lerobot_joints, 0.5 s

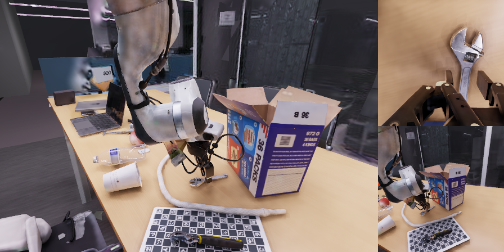R joints 32 33 -9 -125 -25 167 66, 546 233 24, 23 -7 -97, 30 95 0, 39. Camera 166 -208 454, 53 76 -38, 82 -57 0
{"j1.pos": 31.8, "j2.pos": 33.2, "j3.pos": -8.6, "j4.pos": -124.5, "j5.pos": -25.2, "j6.pos": 167.3, "j7.pos": 65.7, "grip.pos": 44}

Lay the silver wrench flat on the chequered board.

{"j1.pos": 31.6, "j2.pos": 37.0, "j3.pos": -8.6, "j4.pos": -121.5, "j5.pos": -25.6, "j6.pos": 168.5, "j7.pos": 64.8, "grip.pos": 45}
